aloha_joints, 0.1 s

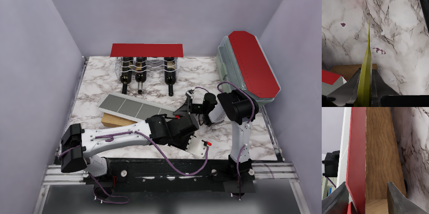R joints 16 126 40 77 -66 71, 298 -43 54, 13 99 -7, 15 -9 -98, 37. L joints -75 90 75 -44 5 41, 116 -53 154, 6 -52 -85, -88 37 -29, 7. Camera -110 43 852, 49 -1 -87, -1 -100 0
[-1.301, 1.569, 1.311, -0.766, 0.089, 0.724, 0.08, 0.281, 2.201, 0.696, 1.341, -1.151, 1.245, 0.42]

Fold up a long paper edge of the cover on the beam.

[-1.249, 1.465, 1.306, -0.869, 0.097, 0.712, 0.00, 0.281, 2.183, 0.702, 1.389, -1.171, 1.270, 0.44]
